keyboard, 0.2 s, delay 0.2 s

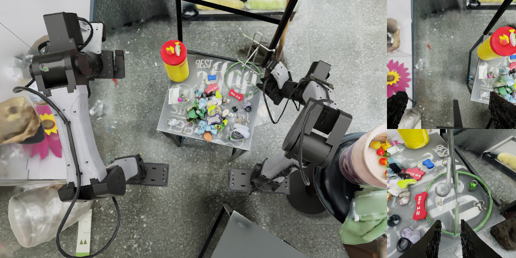R 211 914 354, -68 59 44, 60 10 79, 25. L -258 664 319, 1 89 46, 100 1 -3, 94. Camera 982, -3 98 21, 100 3 0

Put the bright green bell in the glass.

R> a2 f8 w15 e1 j1 x1
